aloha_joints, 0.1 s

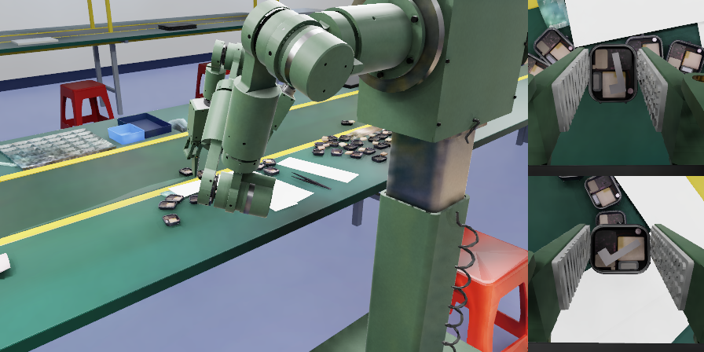R joints 157 -114 12 59 47 -69 -152, 466 134 91, 31 41 -86, 80 -60 0, 44. L joints -109 -90 134 -121 -1 113 -30, 482 260 94, 40 -11 -91, -26 -97 0, 35. Camera -527 918 584, 70 -60 -39, -65 -76 0
[-1.897, -1.575, 2.340, -2.106, -0.014, 1.966, -0.531, 0.42, 2.738, -1.988, 0.214, 1.032, 0.817, -1.206, -2.658, 0.51]

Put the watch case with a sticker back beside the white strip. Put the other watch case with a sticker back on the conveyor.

[-1.900, -1.578, 2.339, -2.103, -0.014, 1.967, -0.533, 0.32, 2.730, -1.994, 0.234, 1.027, 0.801, -1.216, -2.673, 0.39]
